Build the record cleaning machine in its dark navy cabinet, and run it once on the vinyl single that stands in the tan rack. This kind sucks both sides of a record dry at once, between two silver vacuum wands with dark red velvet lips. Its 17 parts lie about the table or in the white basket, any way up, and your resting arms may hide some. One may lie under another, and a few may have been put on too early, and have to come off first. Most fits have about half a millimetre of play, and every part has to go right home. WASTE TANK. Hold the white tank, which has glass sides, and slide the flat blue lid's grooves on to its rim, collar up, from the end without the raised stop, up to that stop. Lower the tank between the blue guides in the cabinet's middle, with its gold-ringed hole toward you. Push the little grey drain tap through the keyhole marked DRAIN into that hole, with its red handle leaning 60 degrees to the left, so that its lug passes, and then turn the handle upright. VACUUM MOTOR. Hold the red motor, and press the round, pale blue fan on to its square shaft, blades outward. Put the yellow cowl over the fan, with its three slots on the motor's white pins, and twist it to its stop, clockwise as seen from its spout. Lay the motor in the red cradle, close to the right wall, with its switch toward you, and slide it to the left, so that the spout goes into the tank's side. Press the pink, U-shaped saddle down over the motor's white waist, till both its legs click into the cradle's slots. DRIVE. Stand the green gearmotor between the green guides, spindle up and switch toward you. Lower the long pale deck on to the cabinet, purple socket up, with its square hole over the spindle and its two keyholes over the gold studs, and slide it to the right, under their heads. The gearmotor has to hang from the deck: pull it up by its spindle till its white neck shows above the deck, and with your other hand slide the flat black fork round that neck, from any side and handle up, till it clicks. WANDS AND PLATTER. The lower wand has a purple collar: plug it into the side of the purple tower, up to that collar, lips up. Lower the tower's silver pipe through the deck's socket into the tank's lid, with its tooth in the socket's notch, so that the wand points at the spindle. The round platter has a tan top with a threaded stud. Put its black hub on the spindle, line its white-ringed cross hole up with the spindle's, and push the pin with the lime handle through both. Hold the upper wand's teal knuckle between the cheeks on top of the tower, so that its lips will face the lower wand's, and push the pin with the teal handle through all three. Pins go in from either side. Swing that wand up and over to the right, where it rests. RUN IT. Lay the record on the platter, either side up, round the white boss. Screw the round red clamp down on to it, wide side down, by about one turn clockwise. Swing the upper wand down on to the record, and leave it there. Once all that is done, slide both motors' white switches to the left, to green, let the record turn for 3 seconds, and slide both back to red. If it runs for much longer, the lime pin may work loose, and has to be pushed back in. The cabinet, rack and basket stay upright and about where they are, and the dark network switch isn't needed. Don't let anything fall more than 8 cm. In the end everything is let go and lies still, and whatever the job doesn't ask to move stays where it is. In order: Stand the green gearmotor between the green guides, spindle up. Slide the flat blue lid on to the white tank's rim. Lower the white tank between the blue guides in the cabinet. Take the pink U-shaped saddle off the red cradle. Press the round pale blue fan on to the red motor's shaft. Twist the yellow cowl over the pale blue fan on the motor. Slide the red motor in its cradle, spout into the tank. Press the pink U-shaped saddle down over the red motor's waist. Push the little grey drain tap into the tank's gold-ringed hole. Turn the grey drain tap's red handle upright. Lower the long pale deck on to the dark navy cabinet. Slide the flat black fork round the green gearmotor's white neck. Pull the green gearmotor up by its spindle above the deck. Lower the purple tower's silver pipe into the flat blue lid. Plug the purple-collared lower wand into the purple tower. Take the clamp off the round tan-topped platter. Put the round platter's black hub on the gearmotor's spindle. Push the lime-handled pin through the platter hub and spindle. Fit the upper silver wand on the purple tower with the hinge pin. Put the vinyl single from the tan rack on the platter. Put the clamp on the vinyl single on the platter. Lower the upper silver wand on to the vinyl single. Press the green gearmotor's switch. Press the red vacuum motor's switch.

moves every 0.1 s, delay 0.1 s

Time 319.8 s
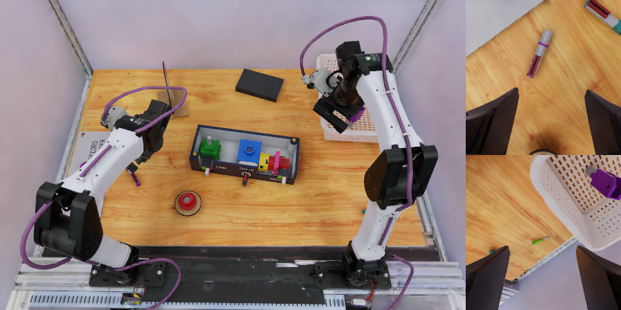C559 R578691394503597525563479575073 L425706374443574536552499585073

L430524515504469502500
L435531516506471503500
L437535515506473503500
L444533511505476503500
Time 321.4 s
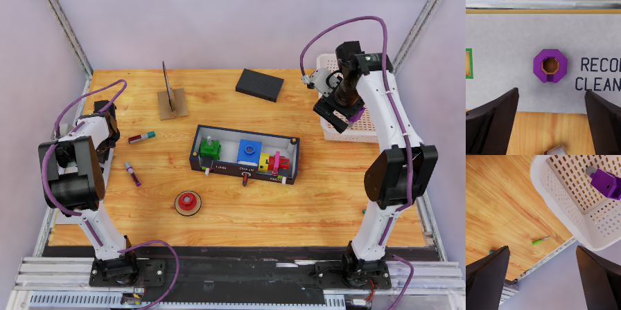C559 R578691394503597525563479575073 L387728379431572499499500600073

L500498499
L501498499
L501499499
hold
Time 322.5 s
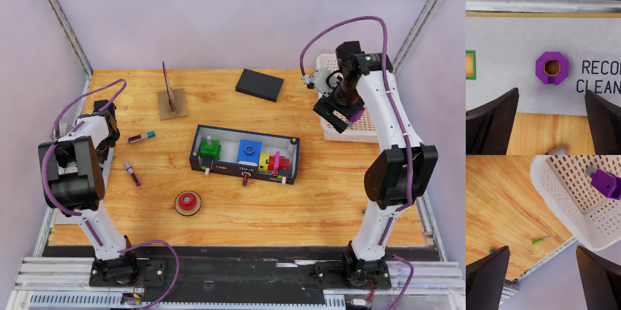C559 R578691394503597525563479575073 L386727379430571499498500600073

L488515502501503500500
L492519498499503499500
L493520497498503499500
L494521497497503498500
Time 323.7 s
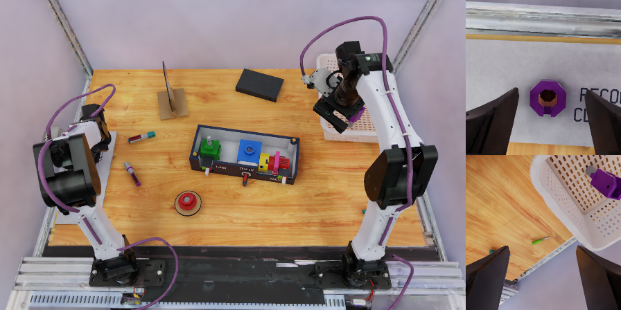C559 R578691394503597525563479575073 L378732379428570499497498600073

L504514495498502497500
L504514495498502497500
L504514495498502497500
L504512496498502497500
L503508499499502497500
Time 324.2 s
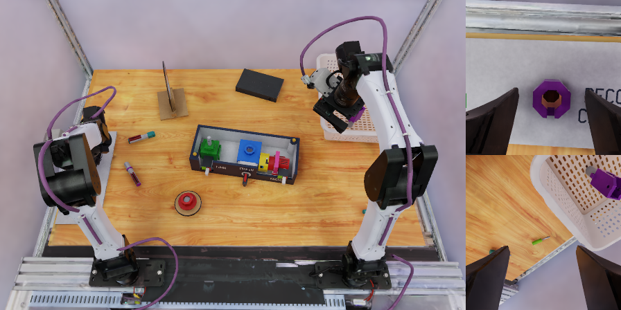C559 R578691394503597525563479575073 L379734378429570499497499600073

L502504501
hold
hold
hold
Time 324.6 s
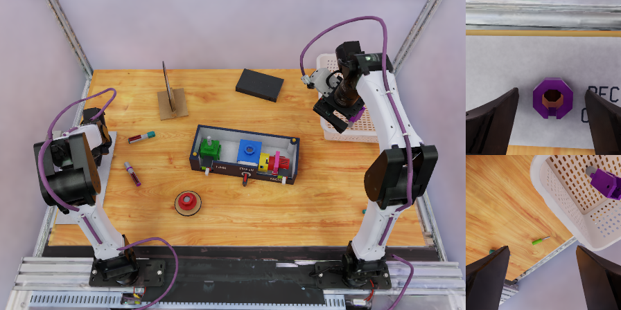C559 R578691394503597525563479575073 L379735378430572500499499600073

hold
L500499499499500501460
L500499499499500501460
L500499499499500501460
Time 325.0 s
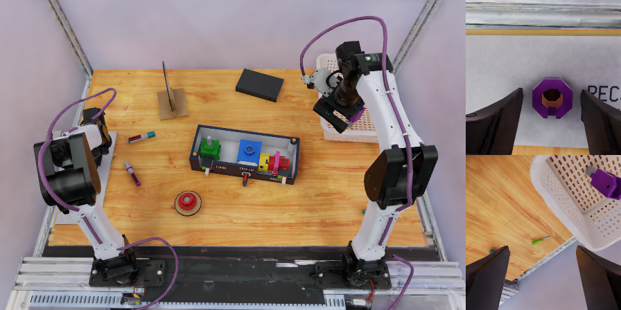C559 R578691394503597525563479575073 L379735378431572500499499600051

L500499499499500501460
L500499499499500501460
L500499499500500501460
hold
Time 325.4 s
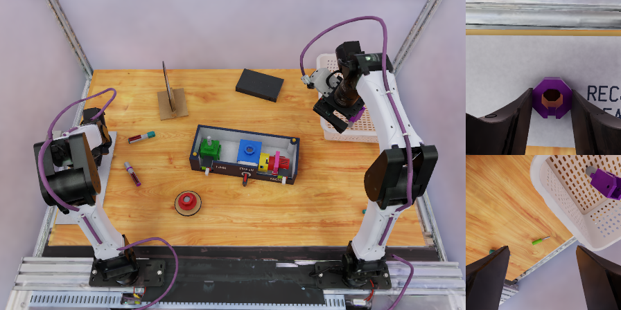C559 R578691394503597525563479575073 L379735378431572500499499600040

hold
hold
L499499498
L499499498
L499499498
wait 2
L500494496498499500490
L501489493497500500490
L504478493497501499490
L507468494497502499490
L515458495497505499490
L521452502499508499490
L530444509501513499490
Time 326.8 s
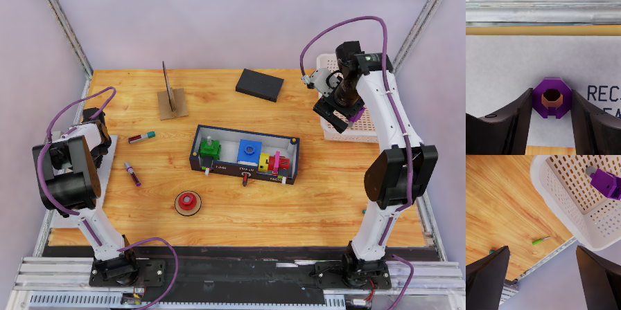C559 R578691394503597525563479575073 L382732374432573496500506600040

L536439511502515499490
L542433511502517498490
L547430509502519498490
L553430510503521497490
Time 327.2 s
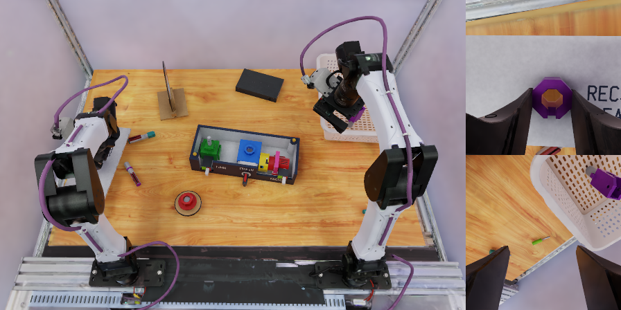C559 R578691394503597525563479575073 L392718376432573506515507599040

L558432511504523497490
L566445513504525496490
L571458514505528496490
L573473513504528496490
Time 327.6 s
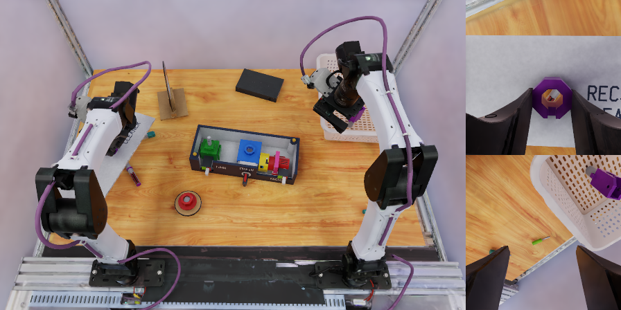C559 R578691394503597525563479575073 L410702380436573523538505592040

L571480512504528496490
L569482512505526496490
L567481514505526495490
L573480517506527494490
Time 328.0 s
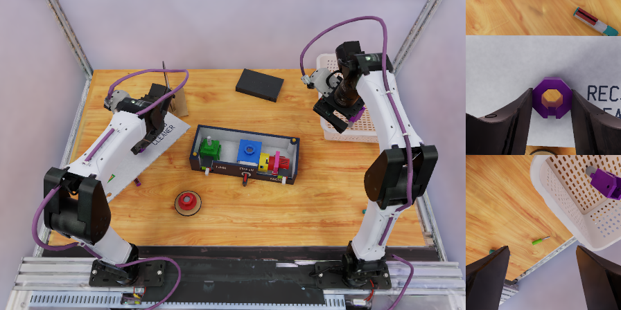C559 R578691394503597525563479575073 L431701381445574538563507577040

L579480520507530493490
L587482522506532493490
L593485521505535493490
L597486522505535493490
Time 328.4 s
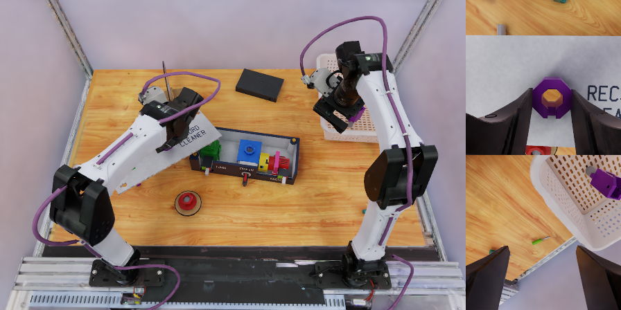C559 R578691394503597525563479575073 L452699383460575553583506555040

L599485522506536493490
L597486521507535492490
L596488521507535492490
L591490519507533492490
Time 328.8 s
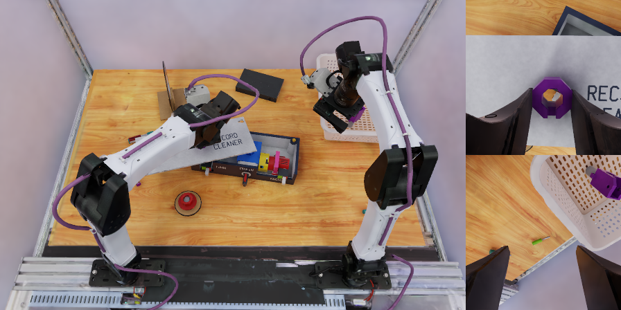C559 R578691394503597525563479575073 L478701386480576562597506524040

L588491519507531492490
L579490517507527491490
L572488515507524491490
L556484513506517490490
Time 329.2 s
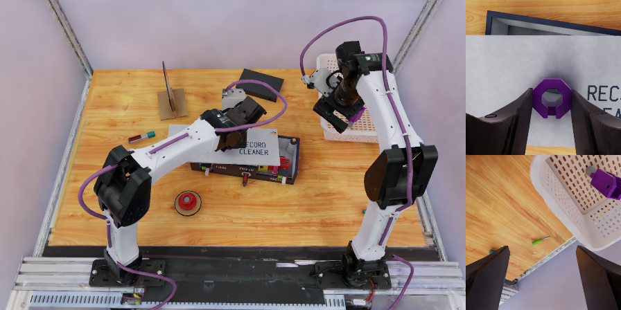C559 R578691394503597525563479575073 L498706388497576565600506497040

L544480513506512490490
L533477512506508489490
L527475512506505490490
L525478511506504489490
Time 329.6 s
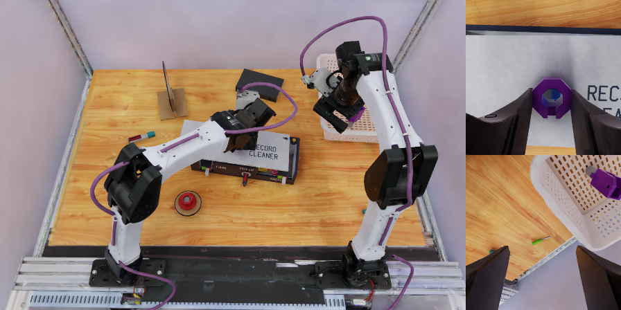C559 R578691394503597525563479575073 L504708389504576565599506487040

L524481511506503489490
L523485510505503490490
L521490508504503491490
L519491507504503492490
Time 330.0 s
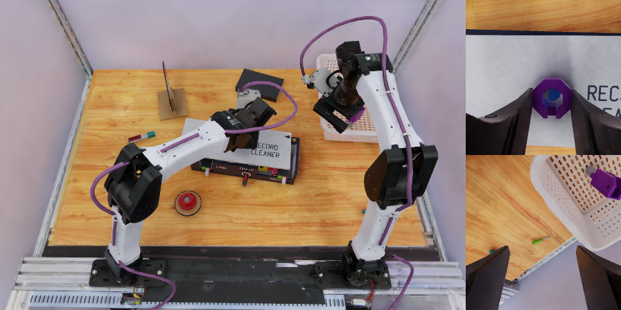C559 R578691394503597525563479575073 L506707390505575566599505487040

L519490506503503492490
L518490505503503492490
L518489505503503492490
L518489505503503492490
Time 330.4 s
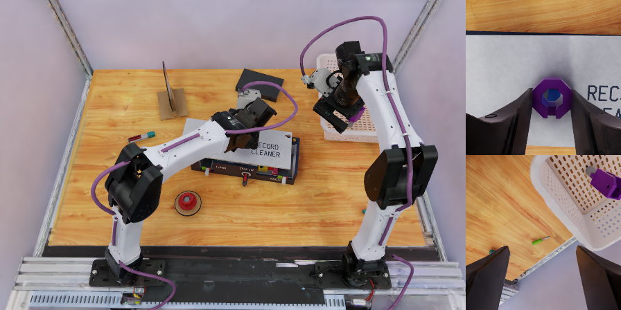C559 R579691394503597525563479575073 L506707390505575566599504487040

L517489505503503492490
L516490504503503493490
L513491504503502495490
L508493502502502497490
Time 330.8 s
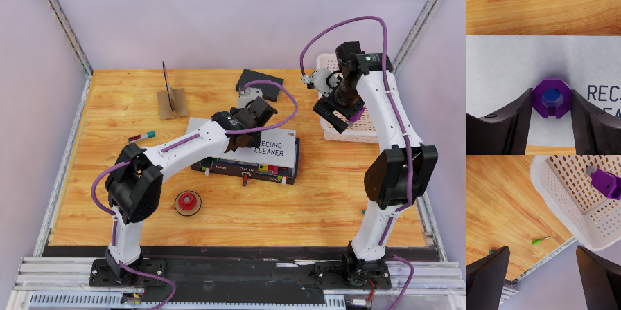C559 R579691394503597525563479575073 L509707391510573567599500485040

L504494502
L501495502
L500496502
L499496502
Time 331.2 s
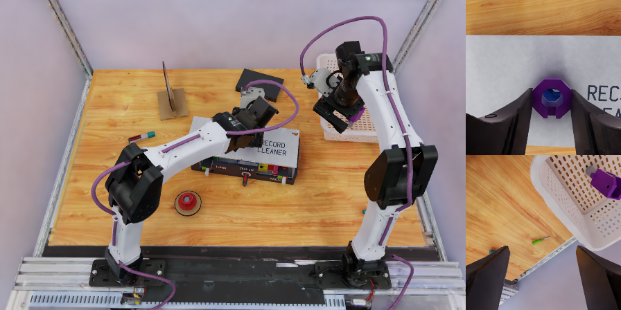C559 R579691394503597525563479575073 L510706391512573568599499484040

L500496502
L500496502
L499496502
L499498501
hold
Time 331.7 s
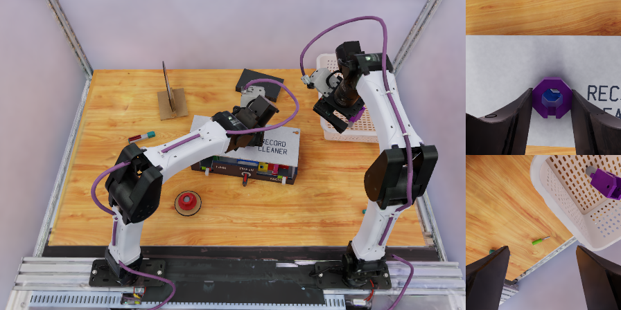C559 R579691394503597525563479575073 L511705391513572568599498484040

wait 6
L498501500
L498503500
L499504501
L500505501501500500490
L501510501
L501515501
L500518501
L498522500
L497522499
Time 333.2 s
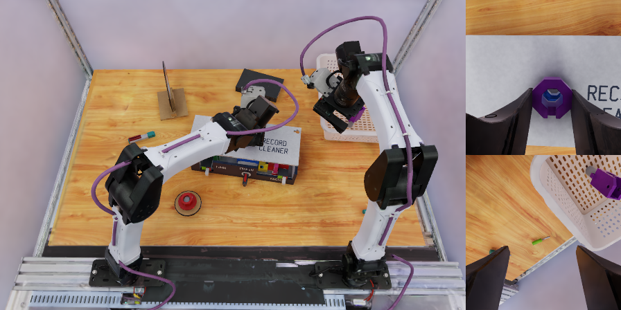C559 R579691394503597525563479575073 L511706392514571569599497483040

L498522499
L498519499
L498518499
L497517499499500502490
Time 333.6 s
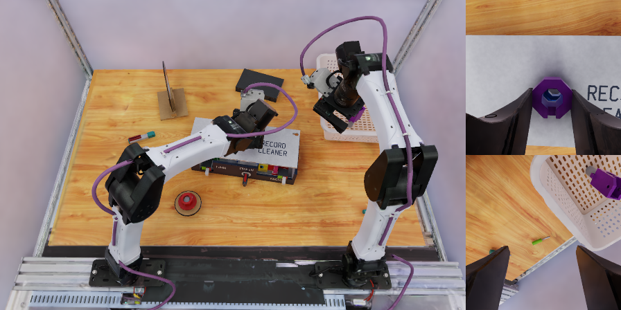C559 R579691394503597525563479575073 L511708391514571569599497483040

L497518499
L496518498
L497518498
L497517498
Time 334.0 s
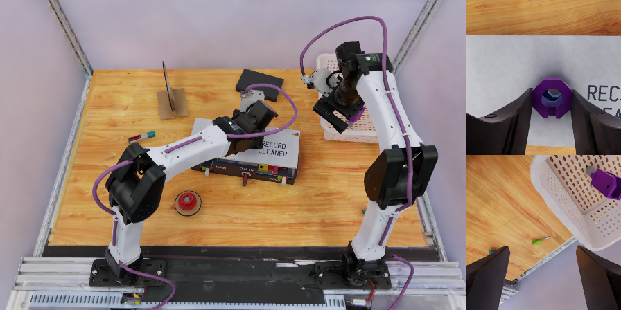C559 R579691394503597525563479575073 L511709391514571569599497483040

L497515498
L497515498
L497515498
L497513498
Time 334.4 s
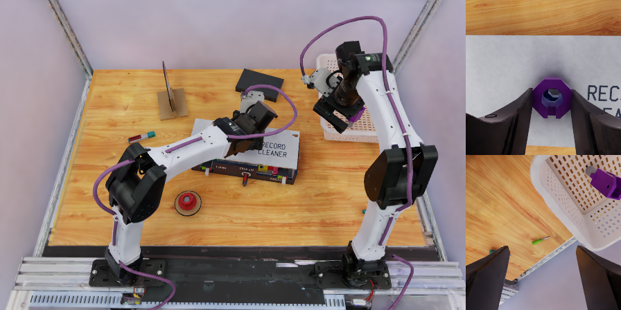C559 R579691394503597525563479575073 L511711391513571569599498483040

L499508499
L500502501
hold
hold
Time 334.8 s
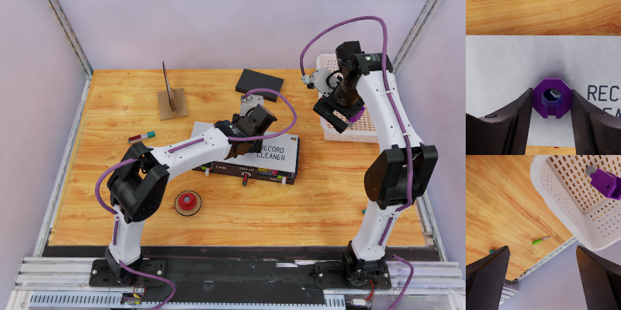C559 R579691394503597525563479575073 L511713391513572568599499483040

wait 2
L500502500
L500504501
L499507500
L499510500
L499510499
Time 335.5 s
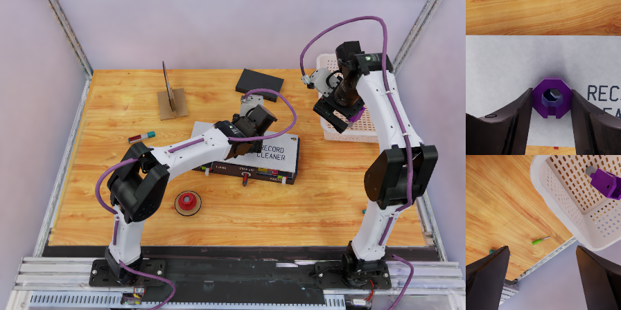C559 R579691394503597525563479575073 L511714391512572568599499483040

L500508499
L500508499
L500507499
L500507499
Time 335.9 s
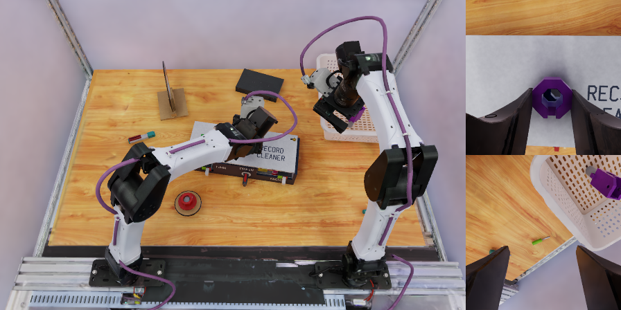C559 R579691394503597525563479575073 L511714391512571570599500483040

L500508499
L500507499
L500506499
L500506499497500499490
L500506498497500499490
